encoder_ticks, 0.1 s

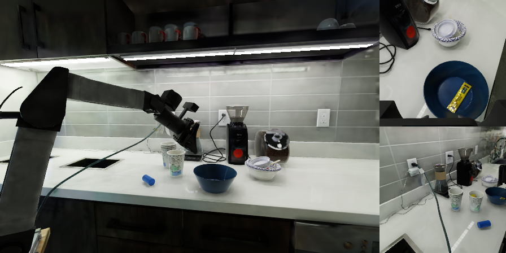R joints 14 105 97 -30 18 20, 498 89 159, 80 -11 -59, -20 -98 -9, 45. Camera 176 -414 315, 52 85 -11, 85 -53 -1
2210,3244,3153,1707,2247,2271,45

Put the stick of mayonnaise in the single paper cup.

2182,3296,3249,1558,2271,2324,50
